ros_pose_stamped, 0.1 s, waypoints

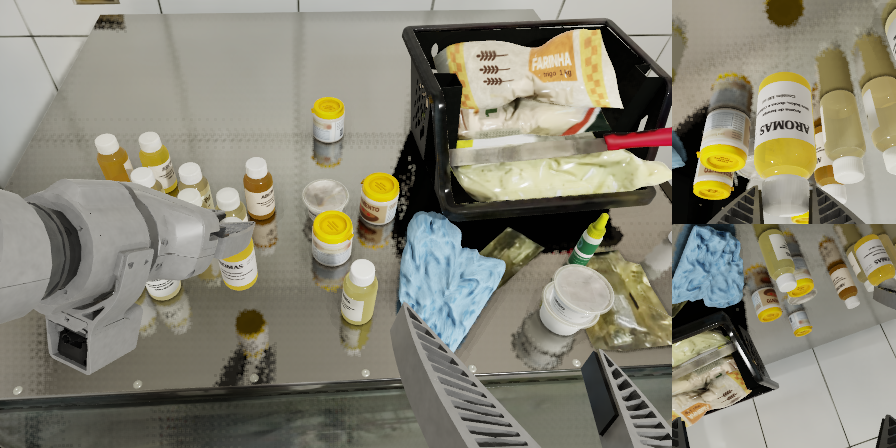R 363 -264 296, 92 1 -39, 11 95 30, 119. L 589 -71 153, 66 -33 -68, 45 89 0, 29. Camera 246 -148 547, 65 -7 -75, -7 -100 4
right_pose: {position: {x: 0.3634, y: -0.2641, z: 0.2955}, orientation: {x: 0.131, y: 0.823, z: 0.094, w: 0.545}}
right_gripper: {position: 0.1185}
left_pose: {position: {x: 0.5892, y: -0.0709, z: 0.1529}, orientation: {x: 0.213, y: 0.890, z: -0.092, w: 0.392}}
left_gripper: {position: 0.0289}

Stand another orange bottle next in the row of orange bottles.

left_pose: {position: {x: 0.5895, y: -0.0718, z: 0.1645}, orientation: {x: 0.207, y: 0.891, z: -0.094, w: 0.392}}
left_gripper: {position: 0.0161}
